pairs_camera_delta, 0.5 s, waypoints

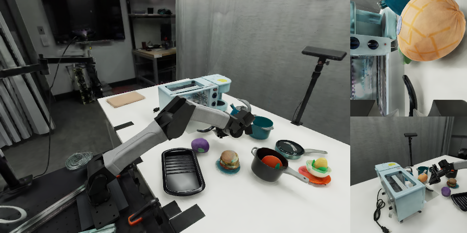R 197 58 911, -5 -6 100, 21 97 7, 24. Camera 564, -3 -87 -49

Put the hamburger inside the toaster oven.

position x=+4 y=-35 z=-85 rotation rx=-1.9 ry=+8.1 rz=-12.1 grip=+5
